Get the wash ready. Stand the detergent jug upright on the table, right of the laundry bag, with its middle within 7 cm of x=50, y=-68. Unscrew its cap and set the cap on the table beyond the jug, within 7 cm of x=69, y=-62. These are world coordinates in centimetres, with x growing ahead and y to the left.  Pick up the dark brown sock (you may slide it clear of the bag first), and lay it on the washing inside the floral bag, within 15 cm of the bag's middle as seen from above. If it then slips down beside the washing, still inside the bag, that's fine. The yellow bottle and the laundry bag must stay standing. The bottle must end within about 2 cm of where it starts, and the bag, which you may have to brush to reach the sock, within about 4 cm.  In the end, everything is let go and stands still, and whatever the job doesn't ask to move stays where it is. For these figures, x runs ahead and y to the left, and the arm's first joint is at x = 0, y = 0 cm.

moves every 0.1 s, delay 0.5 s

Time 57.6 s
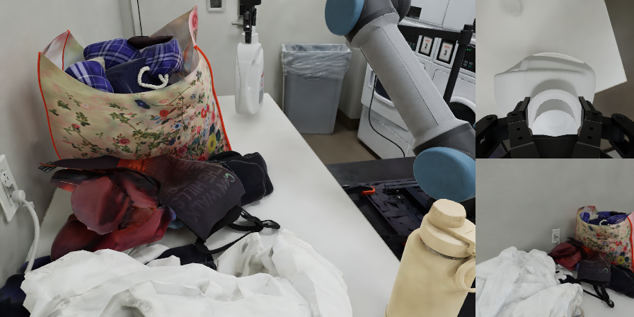C530 R513571580500600500518500598050

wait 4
R500502500
R500504500
R500505500
R500504499
R501501499
R501500499
R500498499
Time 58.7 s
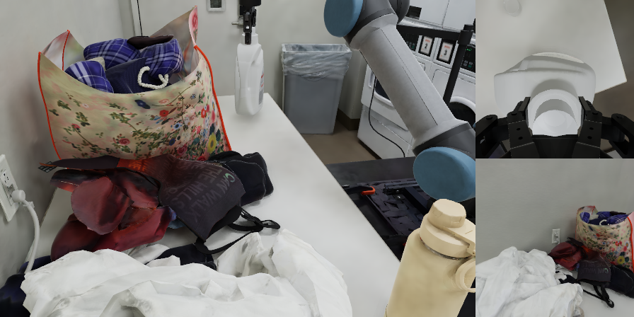C530 R513572580500600500518500598050

R500498499
R500498499
R500498499
R500498499
R500497499
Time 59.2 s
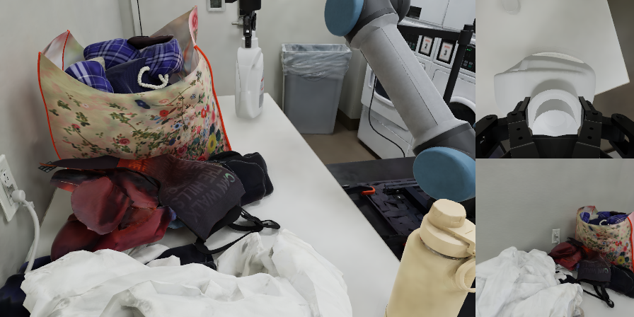C530 R513576580500600499518501598050

R500497499
R500498499
R500499499
R500500499
hold
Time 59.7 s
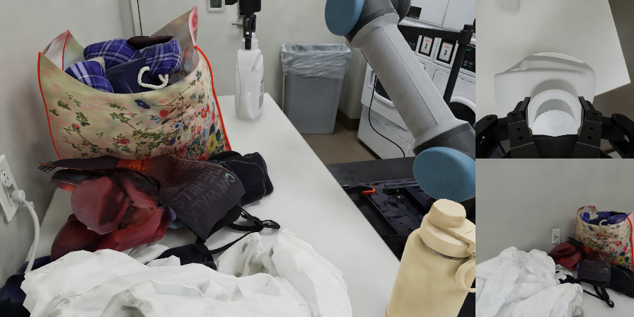C530 R513577580500600499518501598050

hold
hold
hold
hold
R500500499500501499536
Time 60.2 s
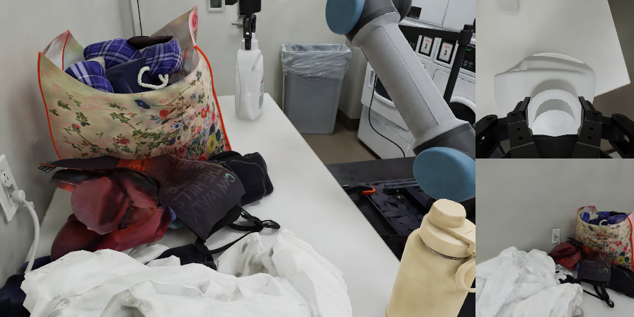C530 R513577580500600500518500598050

R500500499500501499536
R500500500500500499536
R500500500500500500529
R500500500500500500517
R500501499500500500505
hold
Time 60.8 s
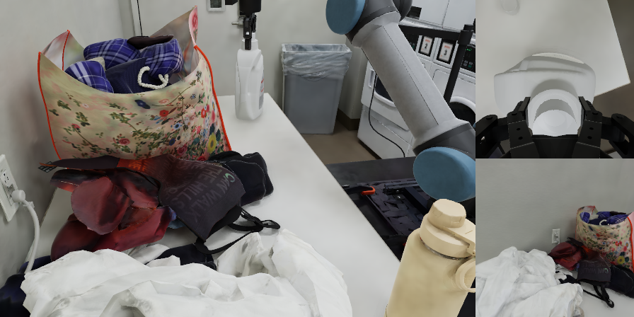C530 R513577580500600500519500598053

hold
hold
hold
hold
hold
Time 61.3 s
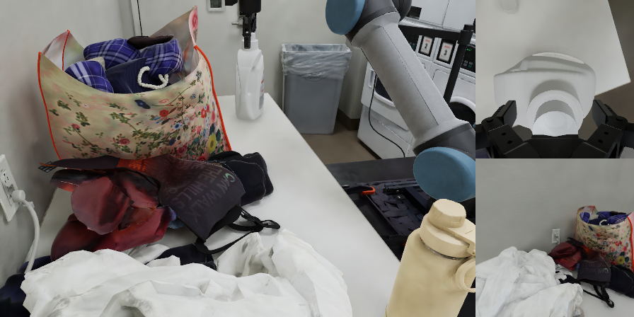C530 R513577580500600500519500598085

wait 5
R511483495
R536449481
R559421466
R556428465
R531462480
R510490495
R502502502
R502502502
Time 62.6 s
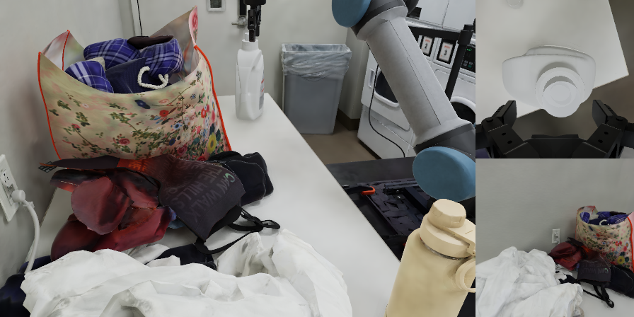C530 R520567576500600500519500598085

R501502501
R501502501
R501502501
hold
hold
hold
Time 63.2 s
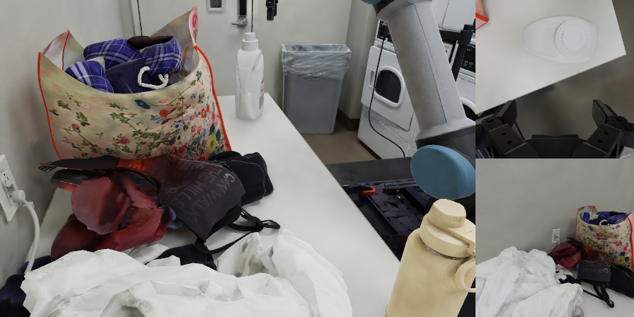C530 R531552569500600500519500598085

hold
hold
hold
hold
hold
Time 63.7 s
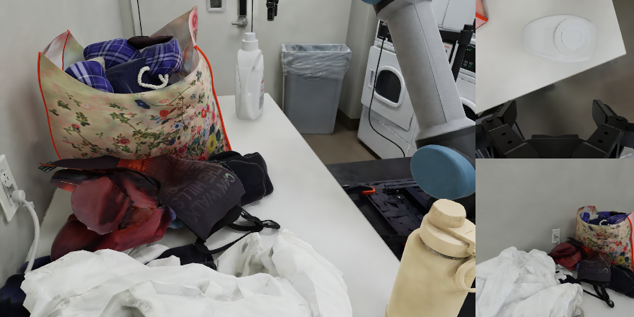C530 R531552569500600500519500598085

hold
hold
hold
hold
hold
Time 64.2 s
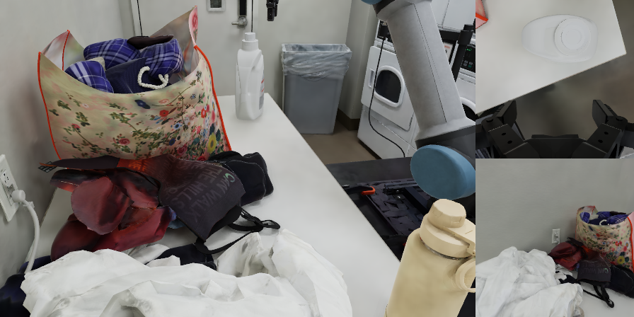C530 R531553569500600500519500598085

hold
hold
hold
hold
hold
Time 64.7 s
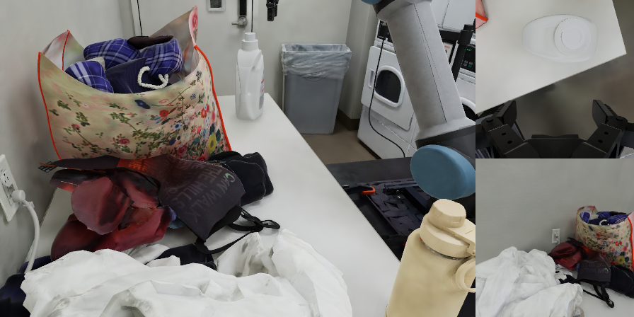C530 R531553569500600500519500598085

done
